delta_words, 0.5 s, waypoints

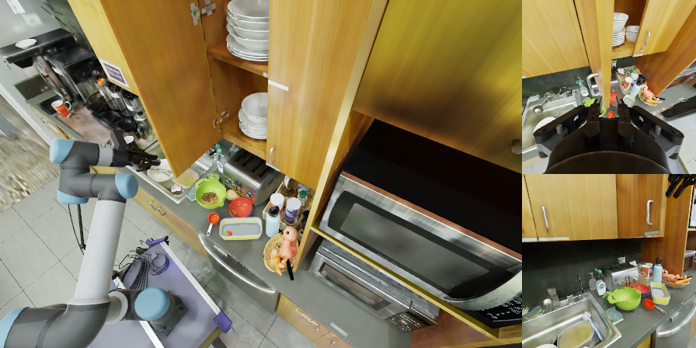R -412 700 632, 63 63 44, 58 0 -82, 28. Camera 1316, 0 78 63, 100 0 0

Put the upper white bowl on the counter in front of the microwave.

R right 62 up 27 near 31 ccw 12 tipleft 1 close 1
